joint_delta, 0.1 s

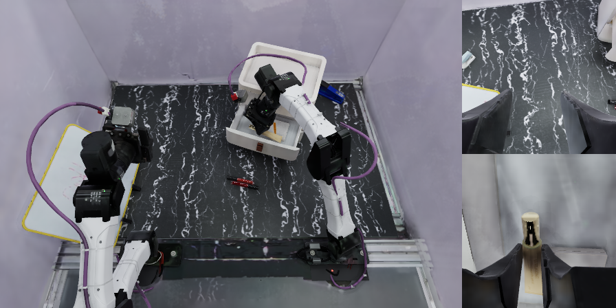R joints 26 131 131 -75 -21 -40, 411 -66 132, 6 41 -91, 93 -35 -9, 19. L joints 1 42 63 -39 9 3, 251 286 323, 94 -14 -31, -14 -99 0, 54. Camera -178 32 975, 50 0 -87, -1 -100 -1

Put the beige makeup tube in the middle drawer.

R497513488512494504487 L500500500500500500501
